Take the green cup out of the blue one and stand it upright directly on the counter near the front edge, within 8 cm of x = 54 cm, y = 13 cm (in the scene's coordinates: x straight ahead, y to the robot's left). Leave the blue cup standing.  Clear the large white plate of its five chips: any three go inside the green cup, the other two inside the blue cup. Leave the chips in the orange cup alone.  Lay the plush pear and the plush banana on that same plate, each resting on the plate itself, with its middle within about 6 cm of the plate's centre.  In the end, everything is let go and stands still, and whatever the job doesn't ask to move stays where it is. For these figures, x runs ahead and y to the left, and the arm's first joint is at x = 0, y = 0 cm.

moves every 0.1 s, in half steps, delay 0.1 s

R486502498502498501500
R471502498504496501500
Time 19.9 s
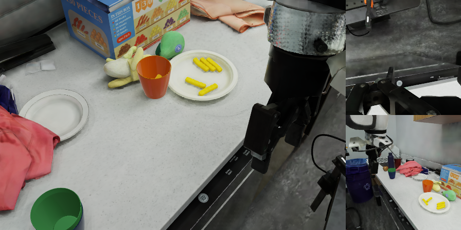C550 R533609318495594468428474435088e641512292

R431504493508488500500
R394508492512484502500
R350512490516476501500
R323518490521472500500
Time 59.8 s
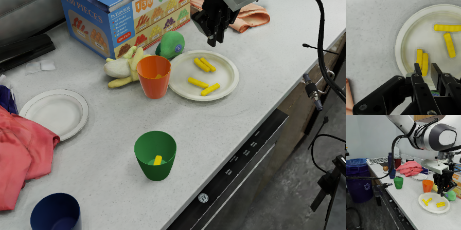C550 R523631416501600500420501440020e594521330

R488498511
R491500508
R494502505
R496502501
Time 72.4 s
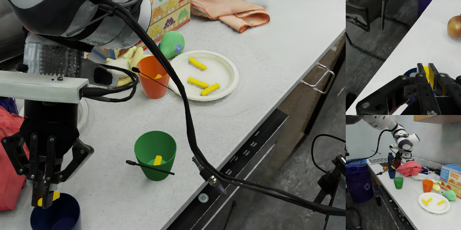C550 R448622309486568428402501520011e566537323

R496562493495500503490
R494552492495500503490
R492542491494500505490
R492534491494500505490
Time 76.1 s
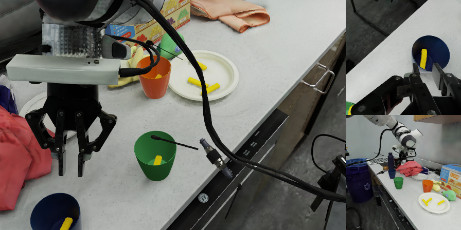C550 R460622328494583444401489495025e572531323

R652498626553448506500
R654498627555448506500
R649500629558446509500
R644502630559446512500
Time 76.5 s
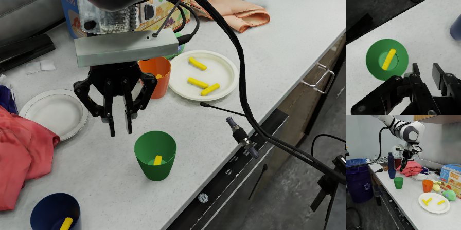C550 R478622349502595468406491467025e582524321

R638508630557444511500
R634514631557440511500
R623526632539444508500
R614536633524450505500
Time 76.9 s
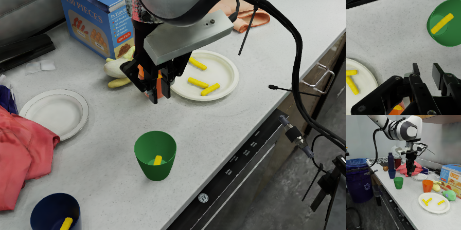C550 R493623367501600492418497443025e591518318

R600550639511452504500
R586560650508452500500
R566562639506456500500
R547562625504460499500
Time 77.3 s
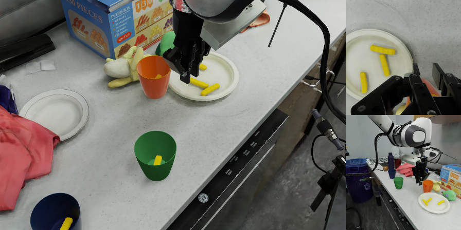C550 R509631390500600499436499424025e595517321

R526550594502468499500
R508536569502476499500
R495518544502484501500
R489506530502490501500
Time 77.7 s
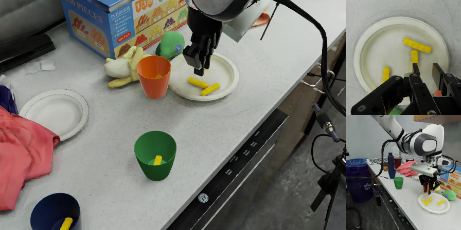C550 R514638400500600499445500416025e593519326

R490498520
R490496518
R493496517
R493498515
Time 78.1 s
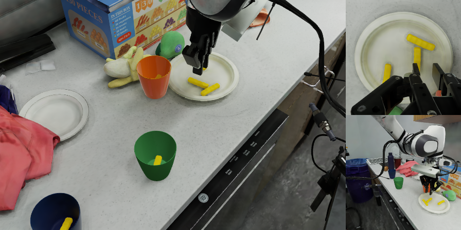C550 R514638401500600500448500415025e592520327

R496500513
R497502510
R498502506
hold
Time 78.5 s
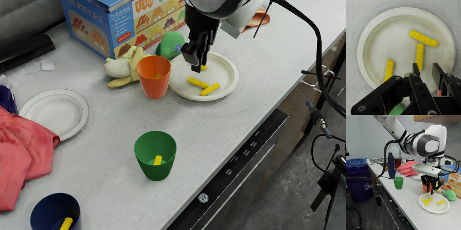C550 R513638403500600500448500414025e591521328

hold
R501498496
R504498495
R504498495
R504498495
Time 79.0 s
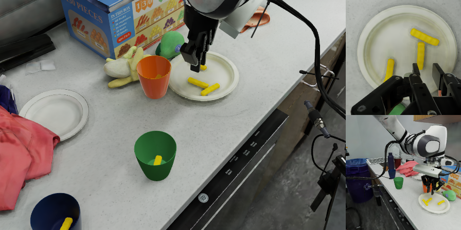C550 R513638403500600501448500414025e591521328

R504498495
R503498497
R503498497
R503498497
R503498497
R502498499
hold
R502506499
R501516498
R501534498
R502548499
R500556500500498500500
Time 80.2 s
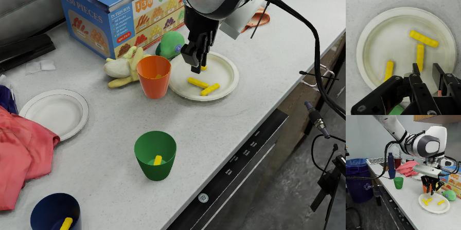C550 R513640402501600499448500414025e590521328

R497550503
R494546506
R492540506503498503500
R492536506505498506500
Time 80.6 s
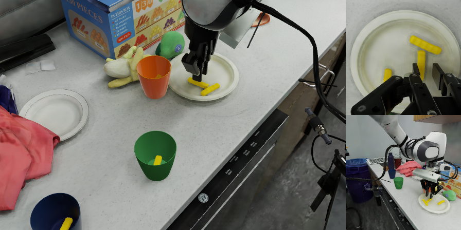C550 R514646402502600498449500414025e588523330

R492534506505498506500
R494528505505498506500
R494528505
R494528505
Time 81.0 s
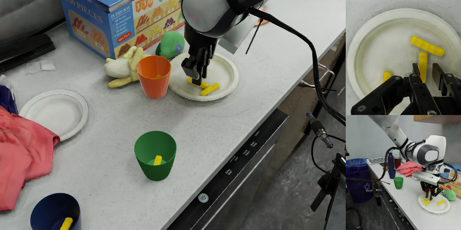C550 R514648402502600498449500414025e587524330

R493528504
R493524504
R493520504
R493516504
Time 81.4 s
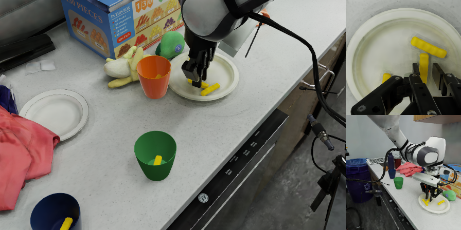C550 R514650402502600499449500414025e586524331

R493514504
R495512503
R496510499
R498504499
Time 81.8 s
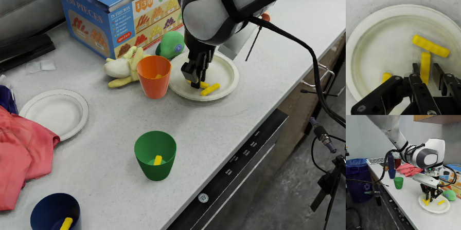C550 R513652403500600500449500414025e586524331

hold
hold
hold
hold
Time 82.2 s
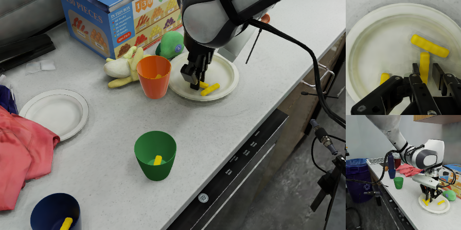C550 R513652403500600500449500414025e586525331

R500498500500500500476
R500498500500500500476
R501498498498500499479
R499498498498500499488
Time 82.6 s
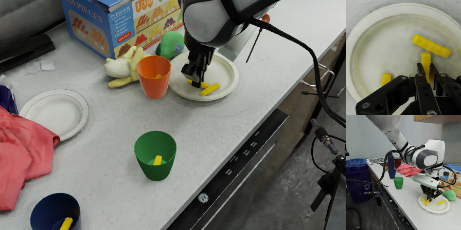C550 R513652403500600500449500414011e586524331

R501484498498500499490
R501470498499500498490
R498430493499500498490
R497392489
R490360459
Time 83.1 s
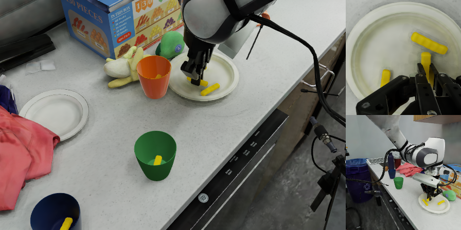C550 R512647403499600500450499414011e588523329

R481344433
R467368389
R457400361502504494490
R452446341502504492490
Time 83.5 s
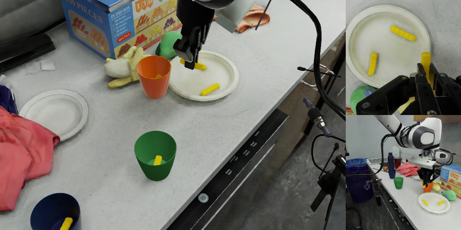C550 R505626390497600498451497413011e594517322

R455480333502504492490
R459502335505504491490
R459508339505504491490
R462512357506506494490
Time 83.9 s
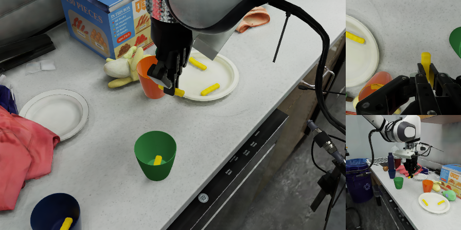C550 R494624363498600497451497413011e596515315

R466512372506506495490
R477512411506506495490
R485510445507506498490
R495508482507506498490
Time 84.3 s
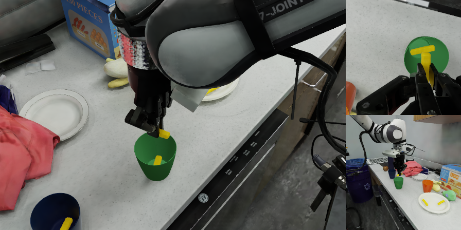C550 R489625345500600497451497413011e595515312

R501506502507506498490
R505506512507504498490
R505504512507504498490
R505504512507504498490
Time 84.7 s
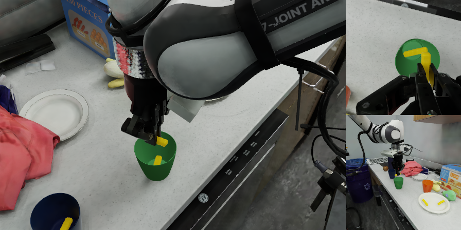C550 R488625342500600497451497413011e595515311

R505504512507504498490
R503504509506504500490
R500504506
R501502502
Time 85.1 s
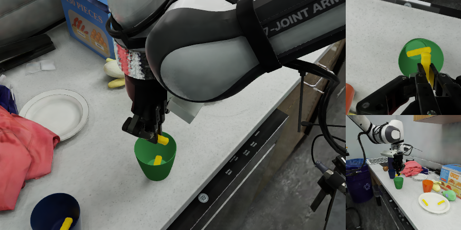C550 R488626343500600500449500414011e595515311

R499500502
hold
hold
hold
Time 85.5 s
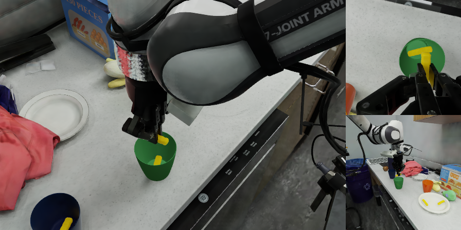C550 R488626344500600500449500414011e595515311

R501508498
R501518498
R501538498
R501550498
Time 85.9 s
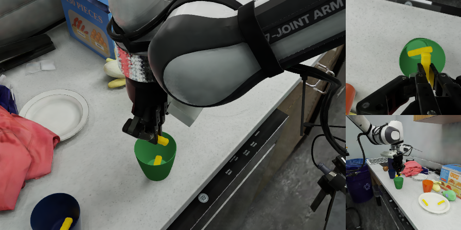C550 R489627343500600500449500414011e594515311

R500556500
R498542499
R498536501
R496530501
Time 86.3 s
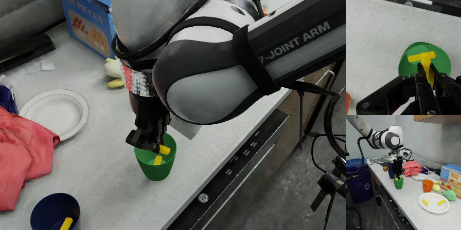C550 R489634343500600500449500414011e592516312

R496528501
R498528501
R498524501
R498522501
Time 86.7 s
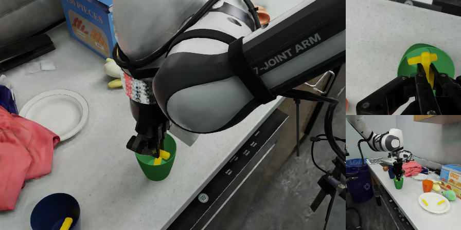C550 R489637343500600500449500414011e591517312

R498522501
R498522501
R498518501
R498514501
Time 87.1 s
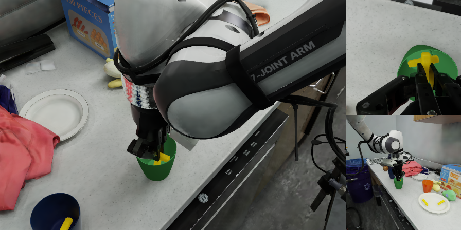C550 R489640343500600500449500414011e590517312

R495508503500500500514
R495506503500500500513
R498504501500500500513
R498504501
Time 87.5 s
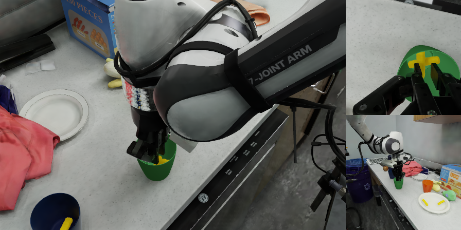C550 R489641343500600500449500414022e589517313

hold
hold
hold
hold
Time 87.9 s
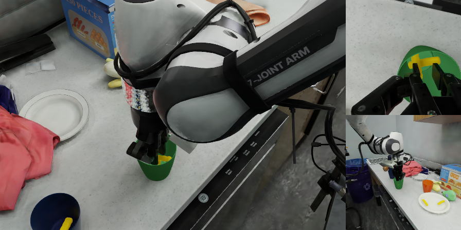C550 R489641343500600500449500414024e589518313

hold
R498486501
R498472501
R498436501
R502402501
R516386517
R527382535497502495500
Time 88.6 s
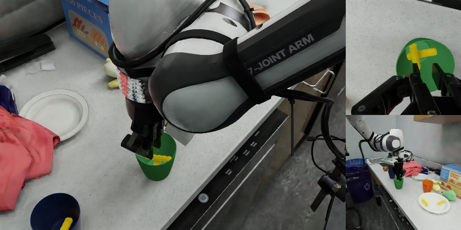C550 R486633344498600501449500414024e592517312

R544412576497504495500
R556446609497506495500
R564476639495506494500
R568492653495506494500
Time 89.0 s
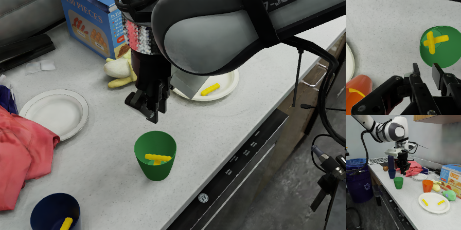C550 R492622359498600502444501417024e596515313

R566504654495506496500
R558512652493508496500
R551526647493506496500
R543536645492506498500
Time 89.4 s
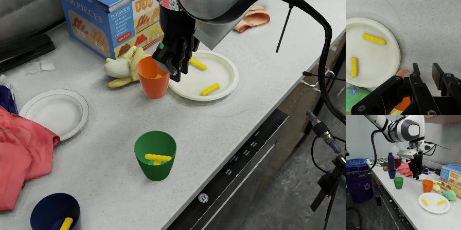C550 R503623385500600504439503421024e596516319

R538552641492504500500
R534562640492504500500
R525566629493504502500
R518566618493504504500
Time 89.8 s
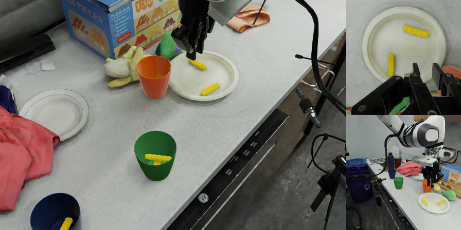C550 R512631408502600503435504424024e591521327

R505550587494502505500
R498536562494500505500
R488518532494498505500
R482504511494496505500
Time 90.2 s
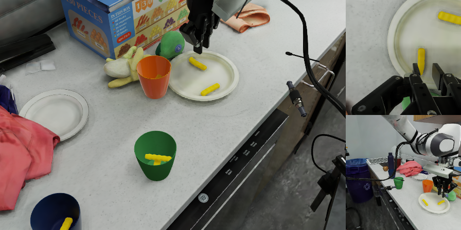C550 R516639420503600502433504426024e587526334

R483496501494496506500
R487494496494496506500
R489496495494496505500
R490498493494496505500
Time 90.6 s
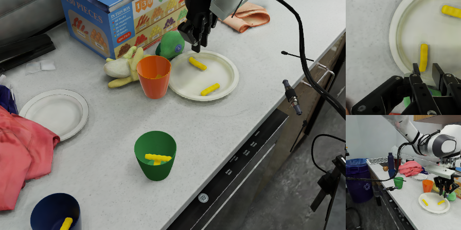C550 R514638421502600502433503425024e586527335

R494498494494498505500
R495500494
hold
hold
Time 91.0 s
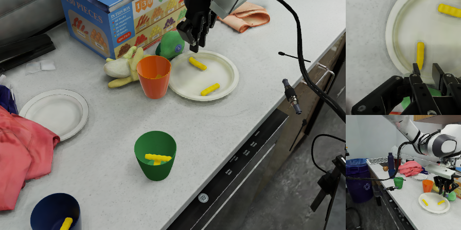C550 R513638420500600501434500425024e586527335

hold
hold
hold
hold
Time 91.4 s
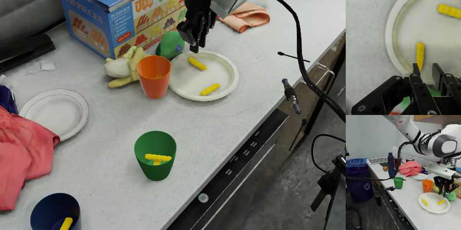C550 R513638420500600500434500425024e586527336

hold
R502508501
R502518501
R502536501
R500546500
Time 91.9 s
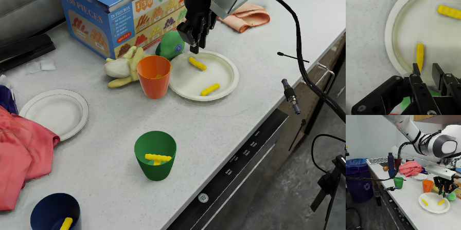C550 R514640419500600499434500425024e585527336

R499550502
R496540505
R496534507
R496528507
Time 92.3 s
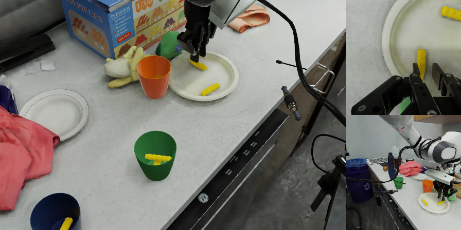C550 R514646419502600498434499425024e584529338

R496524505505498504500
R496522505505498504500
R496516505505500504500
R497518503505500504500
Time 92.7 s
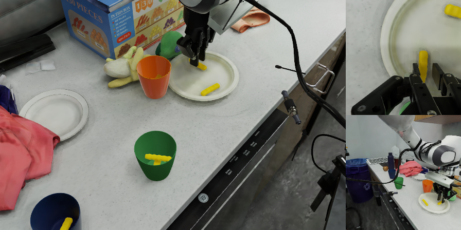C550 R514649419502600498434500425024e582531339

R497518503505500504500
R497518503505500504500
R499514504505500504500
R499510504505500504500
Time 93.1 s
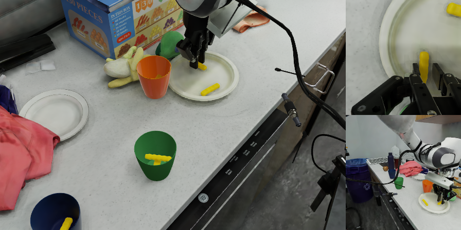C550 R514651419502600498434500425024e582531339

R499506504505500504500
R499504504505500504500
hold
R503504497
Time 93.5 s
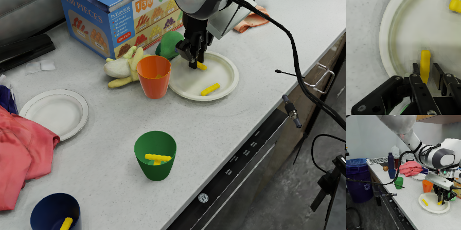C550 R513652420501600500434500425024e582532339

R504502495
R504498495
R504498495
R504498495
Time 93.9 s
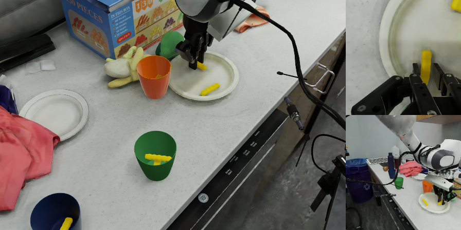C550 R513652420500600500434500425024e582531339

R504498495
R502498494
R501498496
hold
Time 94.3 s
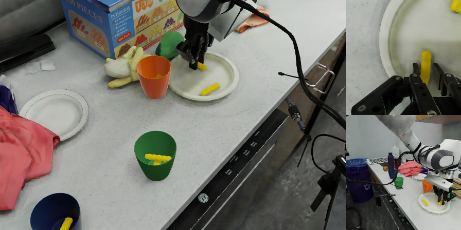C550 R514652420500600500434500425024e582531339

hold
hold
hold
R500498500500500500476
R500498500500500500476
